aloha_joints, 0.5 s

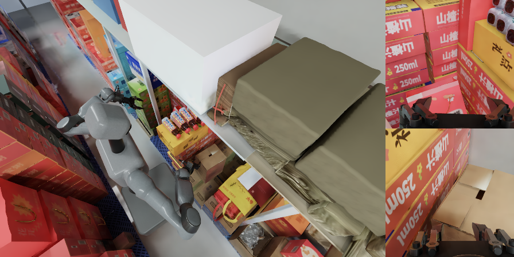R joints 12 18 -86 126 83 -6 33, 447 -157 422, 66 33 -68, 45 -89 1, 47. L joints 133 -49 -113 -123 -52 35 49, 296 451 643, 76 -31 -57, -37 -93 1, 89. Camera 97 -615 1795, 30 46 -84, 83 -56 0
[2.327, -0.857, -1.972, -2.145, -0.911, 0.615, 0.857, 1.00, 0.214, 0.312, -1.499, 2.194, 1.449, -0.110, 0.578, 0.52]

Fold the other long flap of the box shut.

[2.327, -0.857, -1.972, -2.145, -0.911, 0.615, 0.857, 1.00, 0.280, 0.218, -1.477, 2.269, 1.500, -0.208, 0.553, 1.00]
